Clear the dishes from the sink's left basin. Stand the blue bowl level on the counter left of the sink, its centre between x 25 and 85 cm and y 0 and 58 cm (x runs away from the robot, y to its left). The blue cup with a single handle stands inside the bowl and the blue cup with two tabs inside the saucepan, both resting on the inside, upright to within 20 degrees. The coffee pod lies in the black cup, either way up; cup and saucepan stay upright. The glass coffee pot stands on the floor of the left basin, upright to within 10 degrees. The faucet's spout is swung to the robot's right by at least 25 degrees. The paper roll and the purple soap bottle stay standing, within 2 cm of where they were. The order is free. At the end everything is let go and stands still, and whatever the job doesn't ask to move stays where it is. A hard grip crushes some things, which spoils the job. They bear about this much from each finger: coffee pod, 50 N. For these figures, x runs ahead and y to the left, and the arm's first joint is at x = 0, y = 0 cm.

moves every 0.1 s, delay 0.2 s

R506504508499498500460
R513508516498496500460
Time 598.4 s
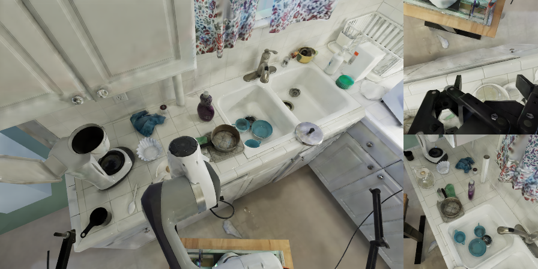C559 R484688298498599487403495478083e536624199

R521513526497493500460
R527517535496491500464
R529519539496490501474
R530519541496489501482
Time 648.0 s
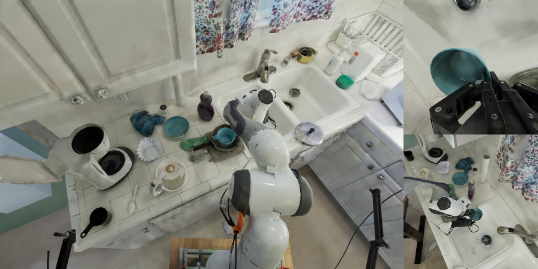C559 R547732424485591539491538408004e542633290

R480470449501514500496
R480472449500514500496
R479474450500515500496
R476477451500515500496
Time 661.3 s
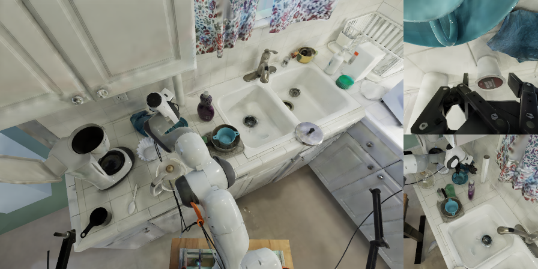C559 R439741445494585552401501488058e500669309

R499494505502501501460
R501489503501501500460
R503485500500500500460
R502476499
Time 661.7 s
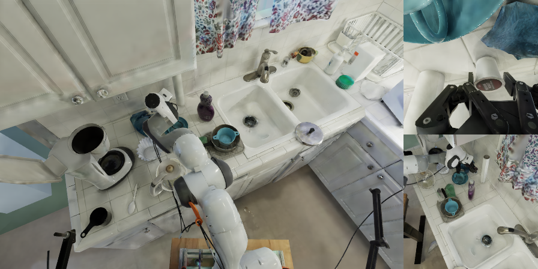C559 R437741447494584554401500489048e499672309

R501470497
R501467495
R501466493
R501475492
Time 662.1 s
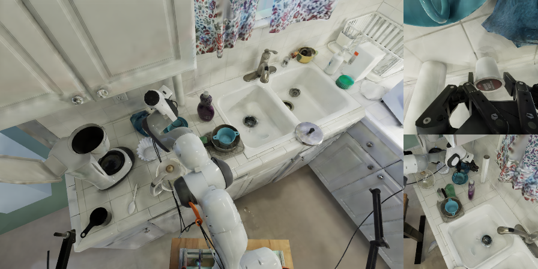C559 R437735449494583556400500490047e499671309

R502485491498498499490
R502494491498497499490
R502498492498497499490
R502499492498497499490
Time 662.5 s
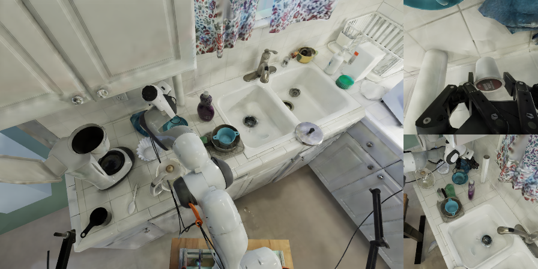C559 R437728449495582556400499491047e498669308

R503499492498497499490
R503499492497498499490
R503501492497498499490
R503503493
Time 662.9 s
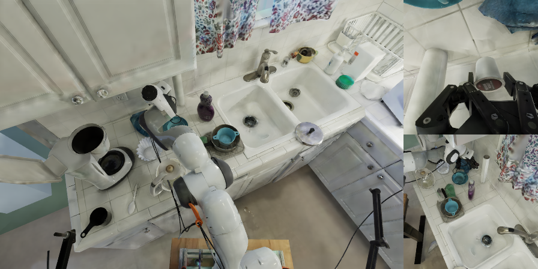C559 R437727449494582556400500490047e498669308

R503505495
R503505497
R502504499
hold
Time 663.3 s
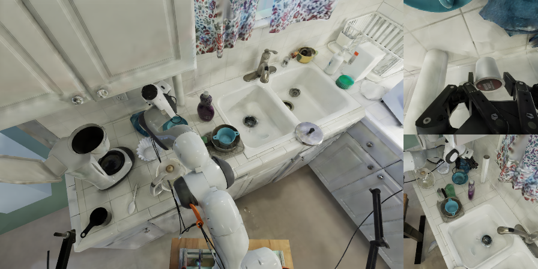C559 R437727447494584554401500489047e499667308

hold
R499499502
R499499502
R499499502
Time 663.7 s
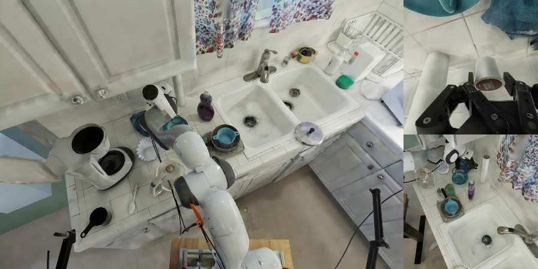C559 R438728446494584554401500489047e499666308

R499499502
R499499502
R499499502
R499499502
R499499502
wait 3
R499502501
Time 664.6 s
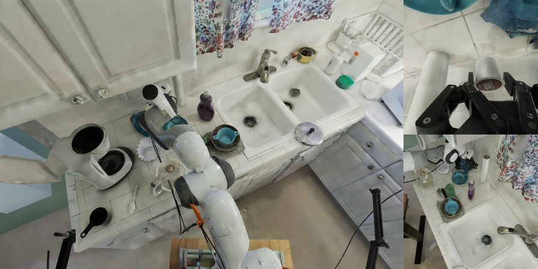C559 R438727447494584554401500489047e499666308

R499502500
R498495493500499500490
R496489486500498499490
R493487472499495499490
R492486459498493498490
R492488448497491497490
R493491442497490496490
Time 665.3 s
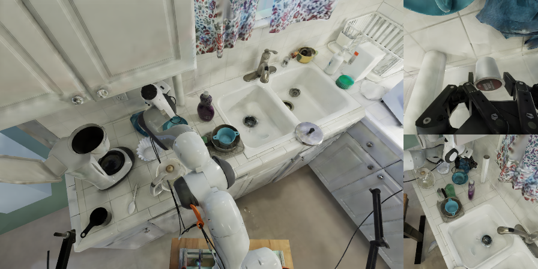C559 R436725444493584553401500487047e499664306

R495494439497490496490
R497497438498490496490
R499498439498490497490
R500499439498490497490
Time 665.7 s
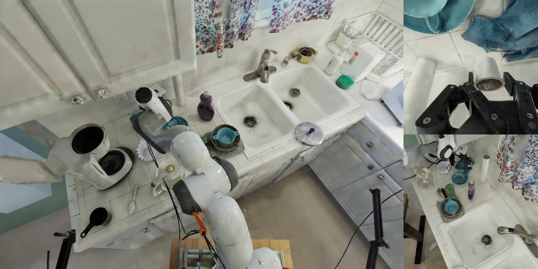C559 R430723432490586549403501478047e501653301

R500498439498489497490
R500498439498489497490
R500497440499489498490
R500497440499489498490
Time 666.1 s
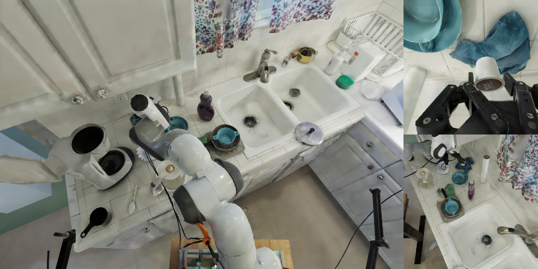C559 R426723417487588545405502468047e503643294

R500496441499489499490
R500496441498489499490
R499495442499489499490
R500495443499488500490
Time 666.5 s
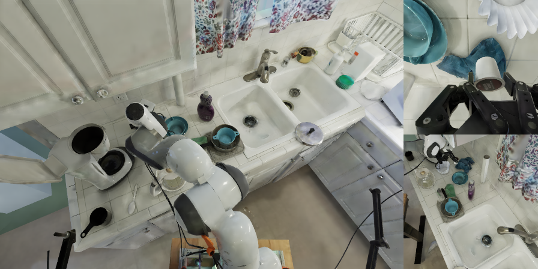C559 R421723402484590542410504457047e505636287

R500495443499488500490
R501496444499488500490
R501495445500488500490
R501495445500488500490
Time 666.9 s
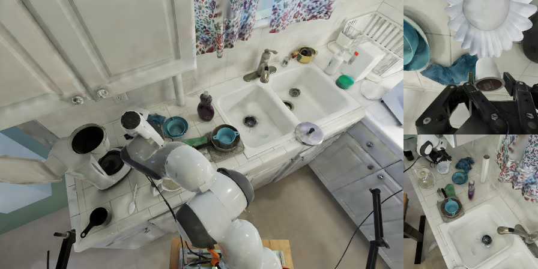C559 R417722387480591537415503447047e507630281

R501496445501488501490
R501496446501489501490
R502497447501489501490
R503497447501489501490
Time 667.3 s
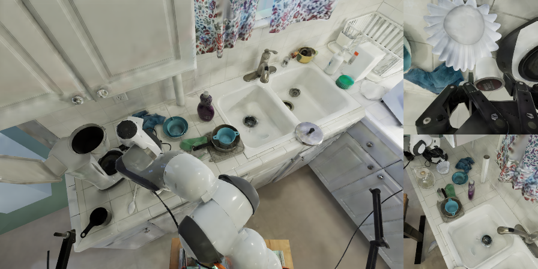C559 R412721373476591533423503436047e509625274

R503497448502488501490
R503497449503488501490
R503498449503489501490
R503498450503489501490
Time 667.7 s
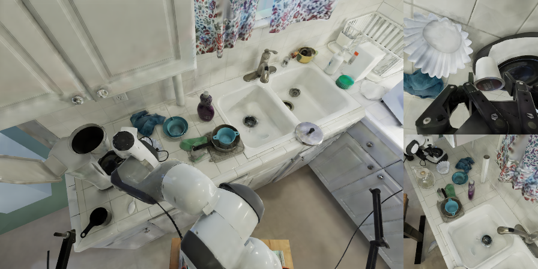C559 R408720358472592528432501427047e510622268

R502498450503489501490
R501498451503490502490
R500497452503490502490
R499497452503490502490
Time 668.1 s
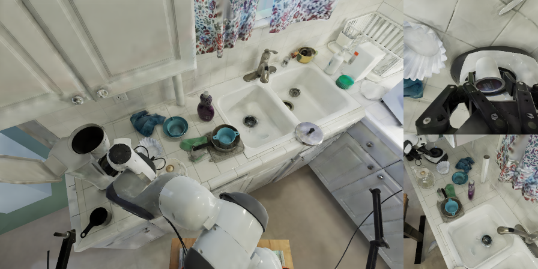C559 R404720343468591525441501419047e512619261

R497497453504490502490
R495496453504490503490
R494496454503490503490
R493496455503490503490
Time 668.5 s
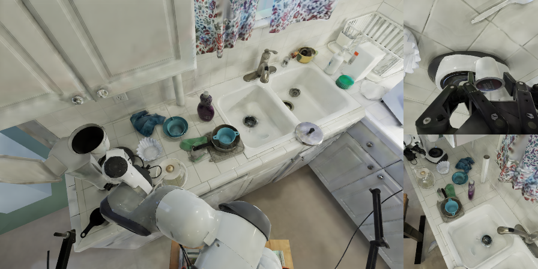C559 R400720329464591521451501413047e513617255

R492495457503490504490
R490495458503490504490
R489495458503491504490
R489495459503491504490
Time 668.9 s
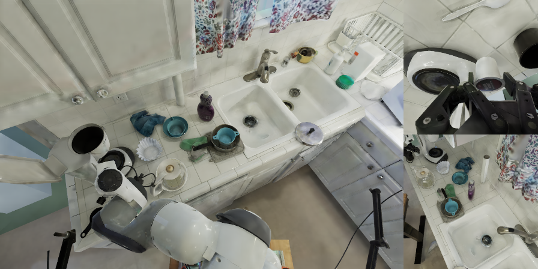C559 R394719314459590516462500407047e513616250

R488496459503491505490
R487497460503491505490
R486501461503491505490
R486505463503492505490
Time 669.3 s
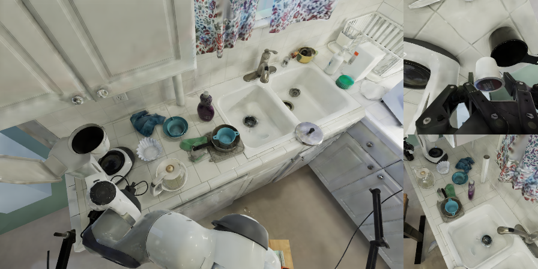C559 R387717301455588511473499404047e512616247

R492506476502495504490
R496517487502497503490
R500525497502499502490
R501530501
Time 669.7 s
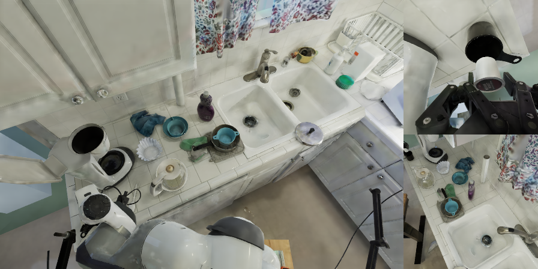C559 R382718290451587508481499402047e511616246

R501530502
R501526502
R501521503501502502490
R502517503501502502490
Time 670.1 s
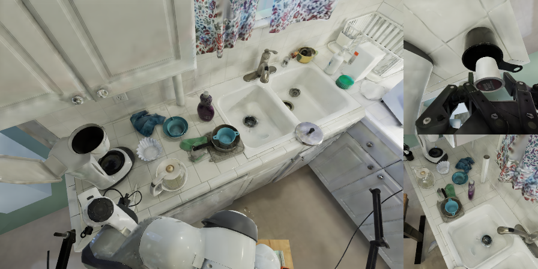C559 R381725289451587507484499401047e509617250

R502513502501503502490
R503511502501503502490
R503511502502503502490
R503511502502502502490
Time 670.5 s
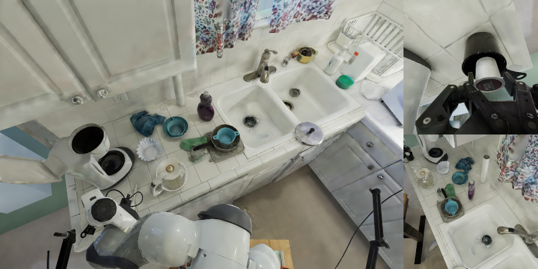C559 R381729289451587507484499401047e507619253

R503510502502502502490
R503507501501502502490
R503505502501503501490
R503503502501503501490
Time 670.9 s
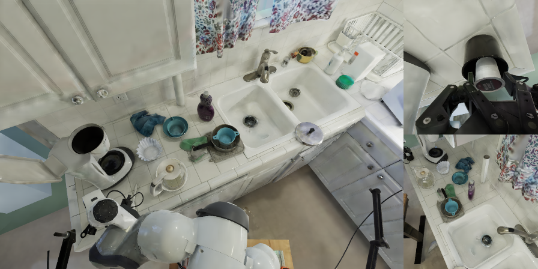C559 R381732289450586507484499401047e506619255

R503502502501503501490
R503502501501502502490
R503502501
R503502501501501501514
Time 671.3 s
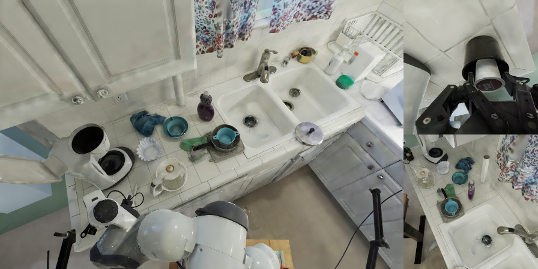C559 R381732289450586508483499401047e505619255

R502501500501501500512
R501500500501501500512
R501499500500500500507
R502500499
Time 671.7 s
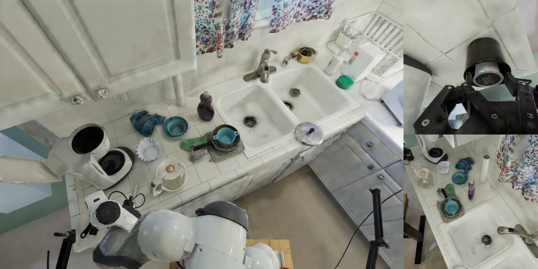C559 R381733289449586509482500402056e505620255

R502500500
R502500500
R502500500
R502500500
R502500500
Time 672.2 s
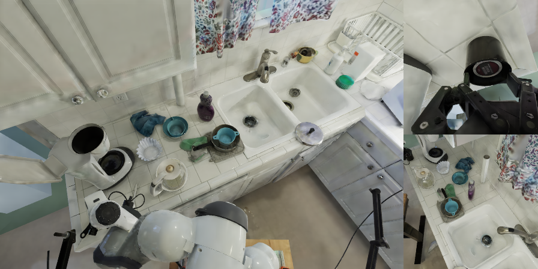C559 R381733289449586509482500402060e505620255

hold
hold
hold
hold
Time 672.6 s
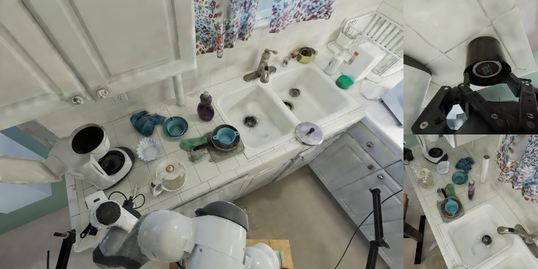C559 R381733289449586509482499402060e505619255

hold
hold
hold
hold
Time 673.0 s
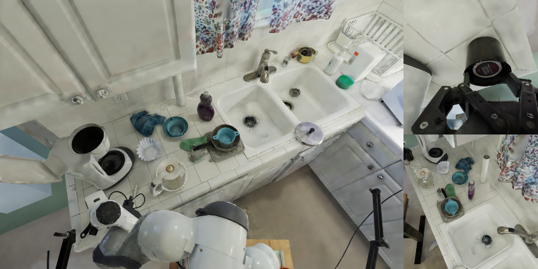C559 R381733289449586509482500402060e505619255

hold
hold
R500490500
R500480500
R508472506502498498495
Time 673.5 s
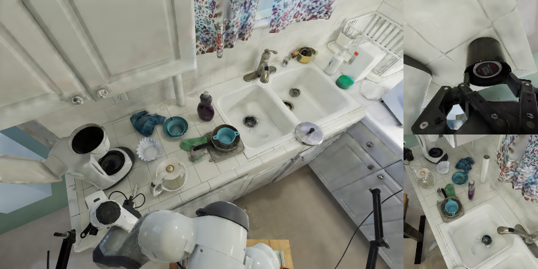C559 R382733289450586509482500402060e506619254

R515466511504496497495
R524470518505494495500
R530475522506492493500
R534481524506490492500
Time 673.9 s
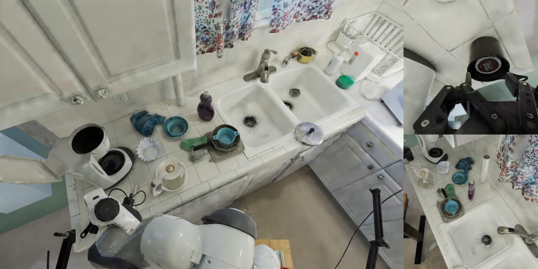C559 R385727291452587508485501401055e509617250

R536486524507489491500
R537487525507488491500
R538487525507487491500
R538486525506486491500
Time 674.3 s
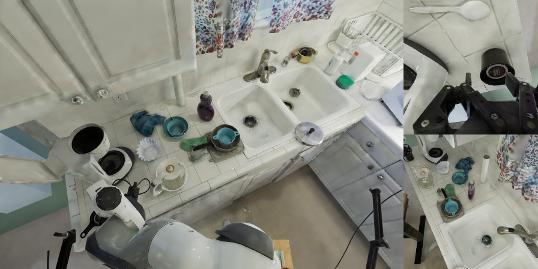C559 R395722297460591508496507400055e515615243

R538486525506485491500
R537486525505484491500
R537486525505484491500
R536486526505483491500
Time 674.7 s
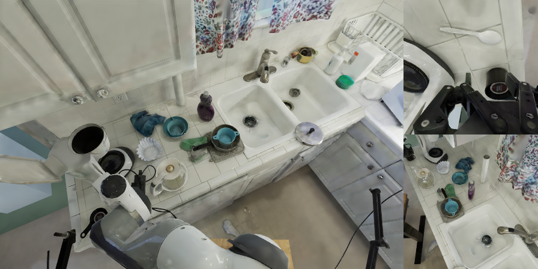C559 R408720303469595507512511401055e519614238

R536486527505482490500
R535486528505482490500
R535486529504482490500
R534486530503481490500
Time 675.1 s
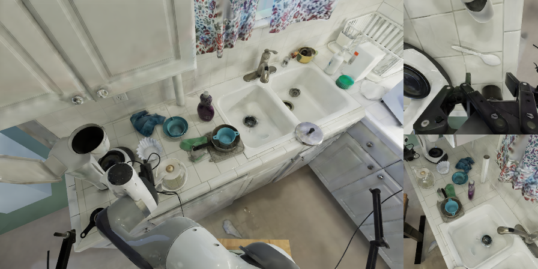C559 R420717308477597505530512405055e522614235

R534485530503481490500
R533486530503481491500
R530486528502483492500
R524488524502486493500
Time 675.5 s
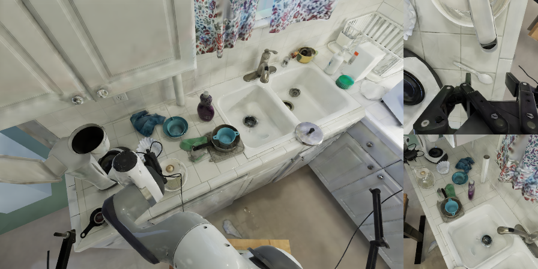C559 R432714314487599502549508413055e524614234

R519490521502488494500
R515491519502490495500
R512492518502491496500
R511492518502493496500
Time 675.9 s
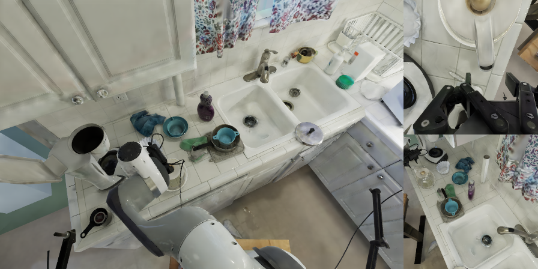C559 R441712318494600500561504421055e524614234

R509492517502494497500
R508493516502495497500
R507493516502495497500
R507493516502495497500
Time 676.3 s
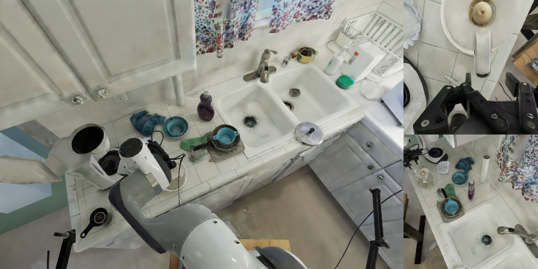C559 R445711320497600500567502426055e525614234

R506493516502496498500
R504494515502497498500
R502495514
R500496513
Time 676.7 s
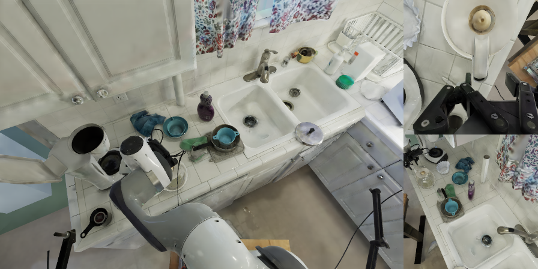C559 R447710321499600499571500429055e525614234

R499496513
R498496512
R498497511
R497499507
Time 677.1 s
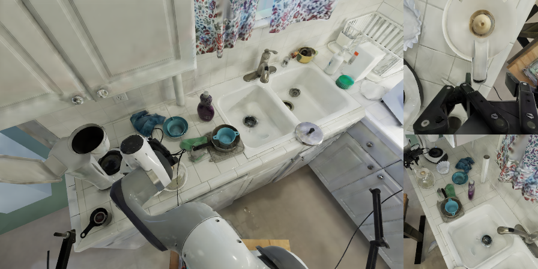C559 R448710322500600500572500430055e525614235

R497501504
R497503502
R497502500
R498501499
